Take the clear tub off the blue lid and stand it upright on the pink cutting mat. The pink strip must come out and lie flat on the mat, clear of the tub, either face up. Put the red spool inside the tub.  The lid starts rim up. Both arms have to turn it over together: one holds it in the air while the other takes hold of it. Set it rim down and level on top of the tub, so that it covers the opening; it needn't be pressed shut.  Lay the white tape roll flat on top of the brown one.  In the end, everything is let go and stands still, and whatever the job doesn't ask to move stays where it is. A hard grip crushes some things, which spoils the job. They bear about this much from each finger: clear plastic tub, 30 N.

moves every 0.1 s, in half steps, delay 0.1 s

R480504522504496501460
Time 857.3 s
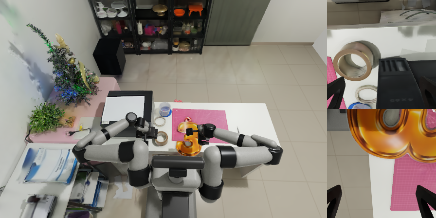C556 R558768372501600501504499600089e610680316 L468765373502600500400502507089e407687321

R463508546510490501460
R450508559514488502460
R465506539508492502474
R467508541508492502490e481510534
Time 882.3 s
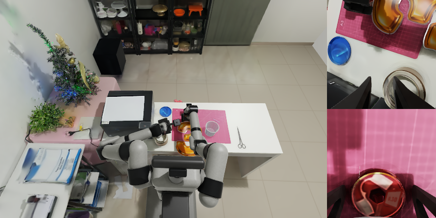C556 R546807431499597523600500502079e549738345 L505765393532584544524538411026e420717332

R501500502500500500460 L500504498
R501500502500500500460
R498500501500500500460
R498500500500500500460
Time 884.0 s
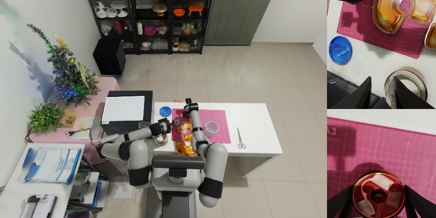C556 R545796438497593538599499511058e554740342 L504765393532584544524538411026e420713333

R502466486531476500490 Le498474508
R506476483531478500490 Le498470510
R507482479529478499490 L496496507
R503486478529476499490 L499498506
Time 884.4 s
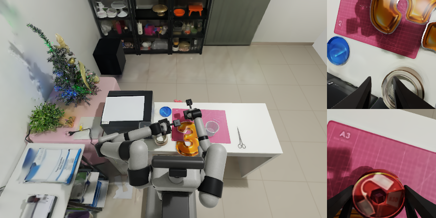C556 R546789436490582556597495525058e564748330 L505765392532584543524537410026e419711334

R501482480531476500490
R503482480531478500490e545516435
R500484477529476499490 Le498472508
R502482478530476497490 Le498470508
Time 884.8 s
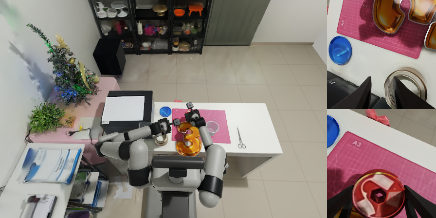C556 R544783433477565573591487540058e576751316 L505765392533584543524537410026e419710335

R505480481530478497490 L516490519496494484511
R504480483532478498490 L537484534489490468511
R503480482532478498490 L550490531485488463506
R501480480530478497490 L561494522481490460500
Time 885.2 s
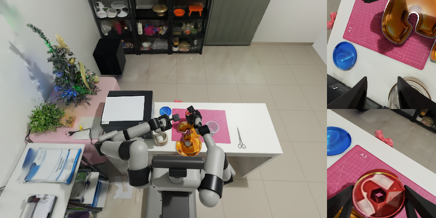C556 R544777430465546581583476550058e583752307 L509761400542580543535530411036e421711336

R503478480530478497490 L564492523483490461500e524532512
R503476482532476498490 L559488529483490461500e526528513
R501480482532476498490 L558482533485490461500
R503486480530478497490 L559480536488488460500
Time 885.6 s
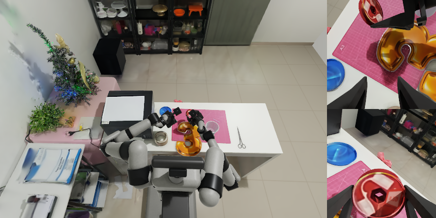C556 R543771427453528584576464555058e587751301 L518759406557572540546512412036e425718337

R503488482525480498490 L559488521485490463500
R503488486521484497490 L552492515486492467500
R502488490519486499490 L543488519490494473500
R502496492511492499490 L529492507494498484500
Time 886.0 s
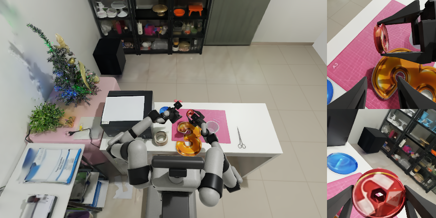C556 R543766424442513581568453556058e588750299 L526756412569561540553495415036e430726338

R503498495507494498490 L526494503491498485500
R501492496509492498490 L528492505492498483500
R503496497509492498490 L527494507494496484500
R505498497509494498490 L526496503493498486500
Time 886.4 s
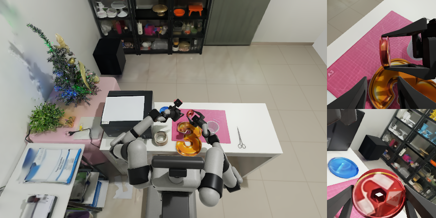C556 R543766423437507578565449557058e588750299 L530755415573555540554488417036e433729339

R502492499507496498490 L522494502495498488500
R502494499505496497490 L518494503494498490500
R500492498507496498490 L520494501494498490500
R502494500507496498490 L518496503496498491500
